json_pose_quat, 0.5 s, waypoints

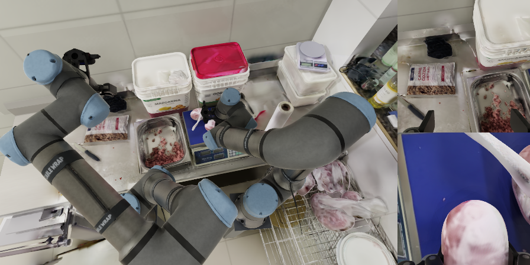R 426 -137 148, 16 14 -98, 99 1 17, 63. L 368 306 516, 47 2 -88, 0 -100 -2, 87. Camera -167 -18 1122, 50 -3 -87, -8 -100 -1
{"right": {"position": [0.426, -0.137, 0.148], "rotation": [0.010, 0.697, 0.710, 0.106], "gripper": 0.063}, "left": {"position": [0.368, 0.306, 0.516], "rotation": [0.008, -0.970, 0.001, -0.245], "gripper": 0.087}}

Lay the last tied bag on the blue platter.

{"right": {"position": [0.426, -0.137, 0.137], "rotation": [0.010, 0.694, 0.712, 0.106], "gripper": 0.088}, "left": {"gripper": 0.088}}
